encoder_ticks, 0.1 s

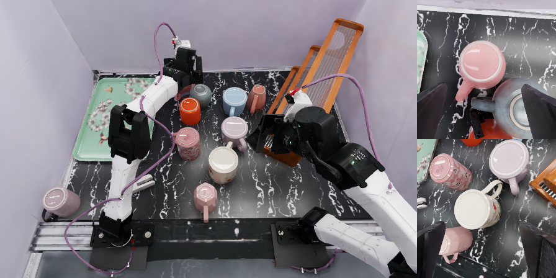R joints 36 50 61 -42 5 30, 220 -139 272, 74 42 -53, 25 -90 -36, 89. L joints -23 134 120 -23 -24 -15, 591 116 137, 83 9 -55, 10 -99 -1, 89. Camera -126 17 852, 51 0 -86, -1 -100 -1
2458,2619,2737,1567,2102,2385,89,1788,3577,3413,1789,1774,1874,89

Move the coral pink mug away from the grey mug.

2492,2739,2824,1537,2241,2455,89,1806,3654,3488,1797,1790,1887,89
